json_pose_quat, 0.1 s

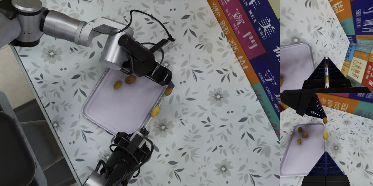R 343 -133 96, 64 37 -67, 50 -87 -1, 2. L 492 -42 99, 43 -56 -70, 35 -61 71, 9. Camera 352 -67 1307, 3 4 -100, 89 -45 1
{"right": {"position": [0.343, -0.133, 0.096], "rotation": [0.107, -0.883, -0.234, -0.394], "gripper": 0.002}, "left": {"position": [0.492, -0.042, 0.099], "rotation": [0.358, 0.888, 0.254, 0.140], "gripper": 0.009}}

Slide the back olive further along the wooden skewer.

{"right": {"position": [0.350, -0.129, 0.105], "rotation": [0.110, -0.876, -0.232, -0.408], "gripper": 0.000}, "left": {"position": [0.477, -0.055, 0.096], "rotation": [0.364, 0.890, 0.247, 0.123]}}
